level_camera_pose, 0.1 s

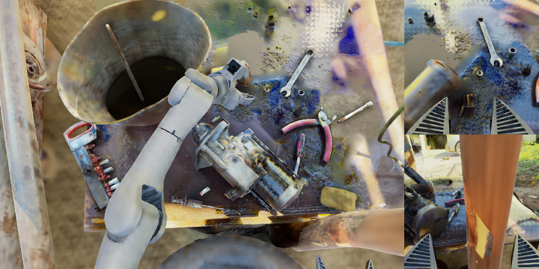R 341 990 -7, 8 35 93, 99 3 -10, 119. L 103 1027 500, 43 82 38, 70 -4 -71, 64. Camera 1132, -2 94 33, 100 2 0
R585747248508535593599503490119 L526757375543582538570496429064

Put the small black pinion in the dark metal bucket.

L527758375544582537570495429066
